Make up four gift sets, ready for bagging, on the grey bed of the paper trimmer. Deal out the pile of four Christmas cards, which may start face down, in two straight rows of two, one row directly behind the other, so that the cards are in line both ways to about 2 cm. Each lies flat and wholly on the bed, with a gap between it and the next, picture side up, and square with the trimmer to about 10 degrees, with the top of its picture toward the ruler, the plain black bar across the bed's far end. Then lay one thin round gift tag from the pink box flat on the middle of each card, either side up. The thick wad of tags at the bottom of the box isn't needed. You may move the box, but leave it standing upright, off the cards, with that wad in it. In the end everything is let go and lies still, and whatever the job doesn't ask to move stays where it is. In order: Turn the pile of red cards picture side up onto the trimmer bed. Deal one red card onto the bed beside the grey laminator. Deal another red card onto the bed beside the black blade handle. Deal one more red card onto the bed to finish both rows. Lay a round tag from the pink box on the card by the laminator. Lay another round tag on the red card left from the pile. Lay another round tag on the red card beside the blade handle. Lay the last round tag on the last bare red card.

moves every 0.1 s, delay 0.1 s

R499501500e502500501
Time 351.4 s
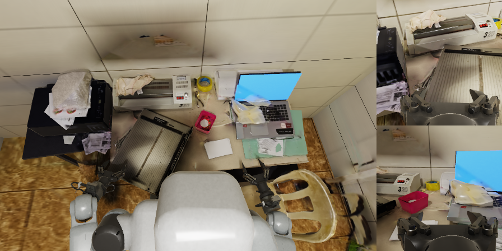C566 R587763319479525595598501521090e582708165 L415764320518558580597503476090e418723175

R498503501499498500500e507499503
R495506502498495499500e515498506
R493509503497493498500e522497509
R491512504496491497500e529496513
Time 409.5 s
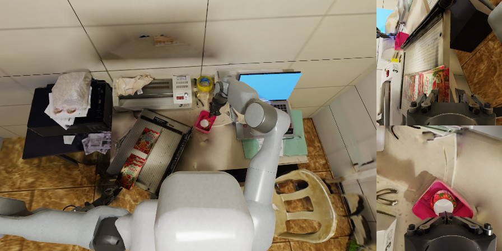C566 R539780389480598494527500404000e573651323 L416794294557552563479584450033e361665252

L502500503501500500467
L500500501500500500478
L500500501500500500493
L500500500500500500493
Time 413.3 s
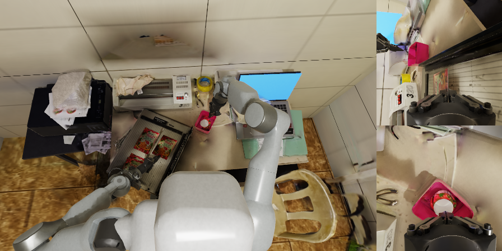C566 R539780389480598494527500404000e573651323 L468787334560550562478585452004e368710228

L497511495498500501519
L499504498499500501514
L500502498
hold
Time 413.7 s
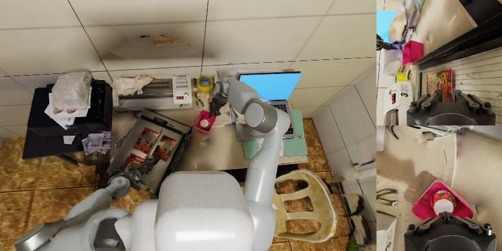C566 R539780389480598494527500404000e573651323 L466791333559552562477584451021e368712228

hold
hold
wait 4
L496499492
L493498484
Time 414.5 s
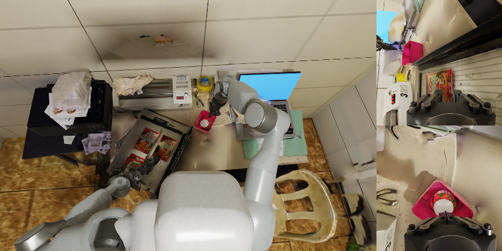C566 R539780389480598494527500404000e573651323 L467791332559552562477584451021e368712228

L490496478
L489494475
L477489475
L466483477
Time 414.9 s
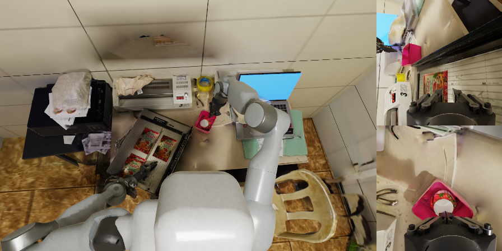C566 R539780389480598494527500404000e573651323 L461789323559552562478584451021e364696232

L457488475
L474498481
L465505476498502502500
L450499473500500500508e512466539
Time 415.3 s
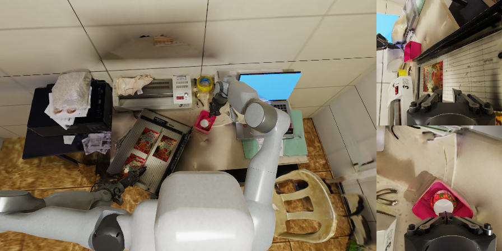C566 R539780389480598494527500404000e573651323 L447784315560551562478585452021e362667258

L437505469499500502508e512472531
L440506469499500502509
L441506470499499502505
L454508474499500501505
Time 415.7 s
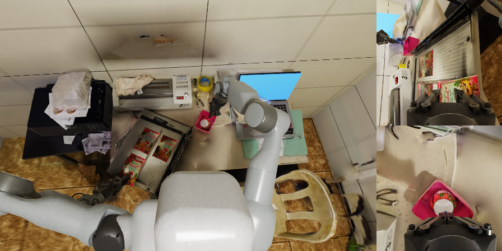C566 R539780389480598494527500404000e573651323 L425784303560551562479585452030e365658269

L464511477
L477512483
L486515485
L494508493
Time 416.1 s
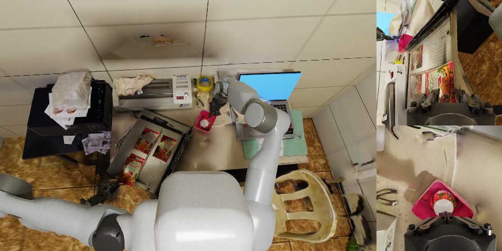C566 R539780389480598494527500404000e573651323 L412788295560552561478584451034e365660267

L497502500
L499499502
L499499502
L499500502
hold
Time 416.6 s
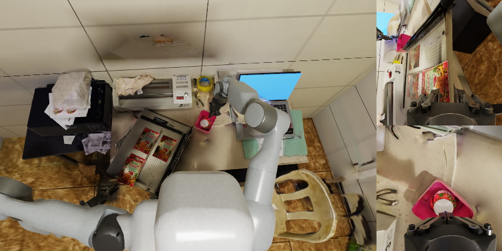C566 R539780389480598494527500404000e573651323 L411790293560552561478584451034e364662265

hold
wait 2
L506503504500497500500
L513507507500495500500
L518507509500494499500
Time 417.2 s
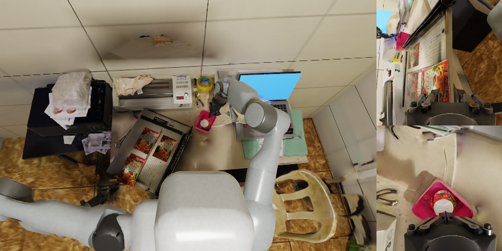C566 R539780389480598494527500404000e573651323 L412791295558552563478584450034e363663264

L517507510500494500500
L514507511501496500500
L511506511
L505503507500500500467
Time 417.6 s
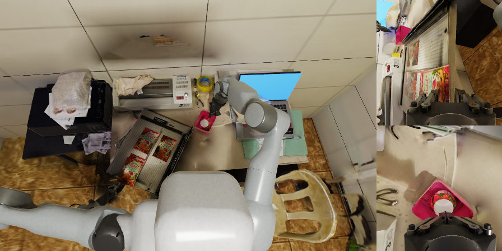C566 R539780389480598494527500404000e573651323 L419794298554552566482584449034e362667259

L501500503500500500467
L500500501500500500478
L500500500500500500493
L500501499500500500493
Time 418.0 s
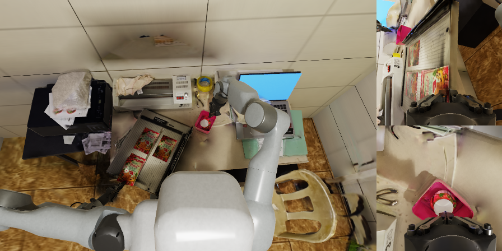C566 R539780389480598494527500404000e573651323 L419794300554551567482584450008e361668258

L499502499500500500493
L499490499
L499477500
L503467505
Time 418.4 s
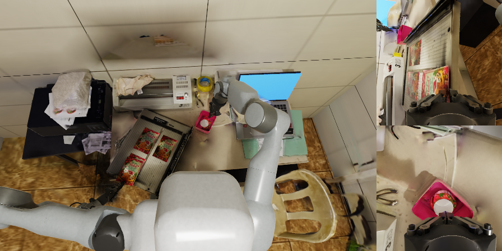C566 R539780389480598494527500404000e573651323 L419792300554551567482584450007e363665261

L506463507499500500495
L507458510
L508455511
L506473507
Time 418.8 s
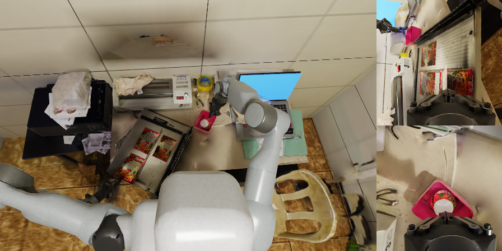C566 R539780389480598494527500404000e573651323 L420776303553552566481584449002e369651274

L504491502
hold
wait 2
L511499498501501499500
L522500495
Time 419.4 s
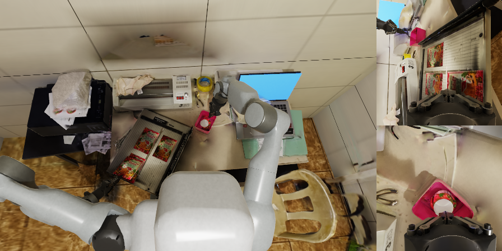C566 R539780389480598494527500404000e573651323 L421772304554552566481584449001e373645277

L540500492500503499500
L553499490500505499500
L552500490500504499500
L546502491500503499500
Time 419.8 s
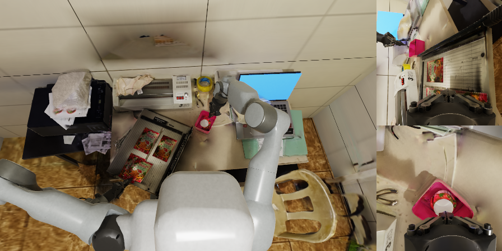C566 R539780389480598494527500404000e573651323 L437772300556552564478584450001e370650275

L535508492500503499500
L526512493
L510520493
L500526493
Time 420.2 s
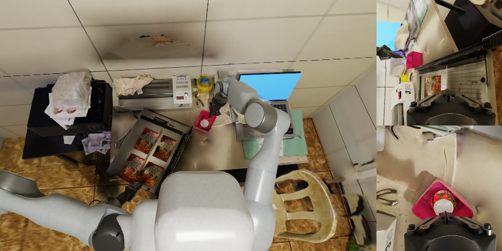C566 R539780389480598494527500404000e573651323 L450776296559552562478584451001e365660268

L494530493
L492531491
L492528493
L492525494
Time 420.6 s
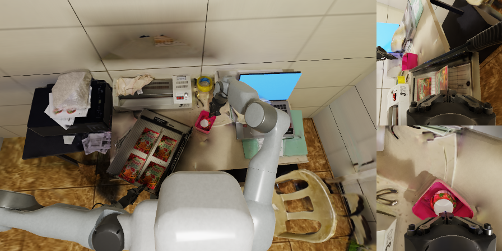C566 R539780389480598494527500404000e573651323 L450786294560550562479585452004e361671257

L493515497499500501519
L494508498499500501518
L498502500500500501514
hold
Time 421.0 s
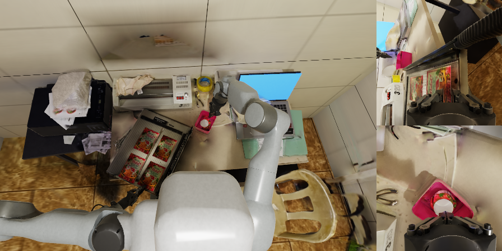C566 R539780389480598494527500404000e573651323 L448791292559552562478584451019e360675251

hold
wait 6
R496509499 L497499493
R492518498 L494498485
R487528495 L490498476
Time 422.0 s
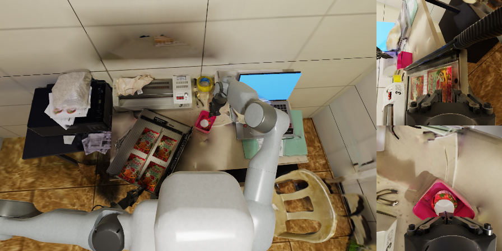C566 R539782389480598495527501404000e572652324 L448790291559551562478585452022e360674252

R484533495 L488498473
R486528495 L482488475499501500508
R489522495e500519504 L477477479499500500508
R494510499e506513502 L466475490499501501533
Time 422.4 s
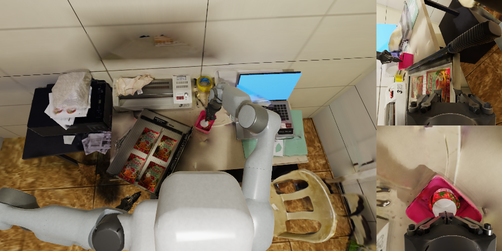C566 R534793388481598495527500404000e569659326 L441786282559551563478585452026e362670261

R496504499 L456476499499500501529
L453482506499501501540
L457486506499501501528
L467490507500500502527e505479500
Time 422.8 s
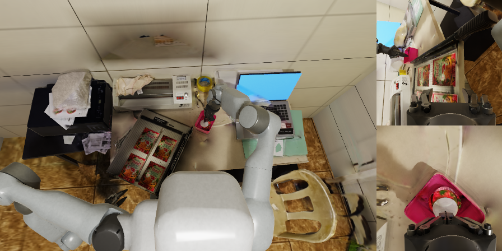C566 R533794388480598494527500404000e571661326 L427777282560551562479584451062e368660276

Re508506499 L476494504500500501515e501482491
Re508505499 L487496503501500500508
L494499501
hold
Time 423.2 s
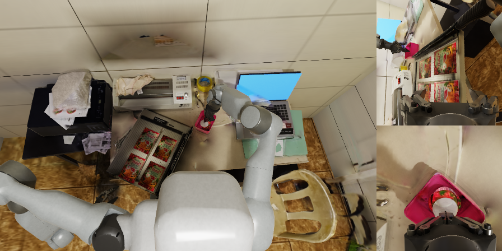C566 R533794388480598494527500404000e572662326 L418774285560551562478584451088e369654276

hold
hold
hold
R501502500
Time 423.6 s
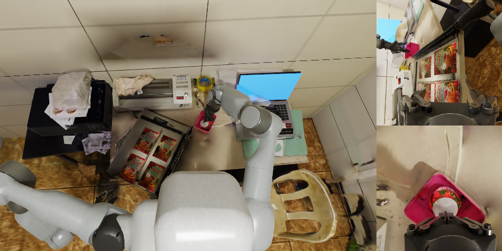C566 R533794388480598495527500404000e572663326 L417774284560551562478584451088e369654276

R501504500
R500506499
R500506499
R499506500
